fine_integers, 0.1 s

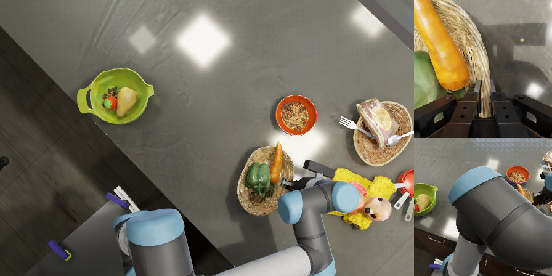R 511 -120 72, -14 30 -94, 40 -85 -34, 7. Camera 333 63 1367, 9 8 -99, 69 -72 0
51053,-12041,7208,-27391,-6067,1077,653

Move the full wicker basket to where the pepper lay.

51057,-11968,6792,-27400,-6068,1082,0
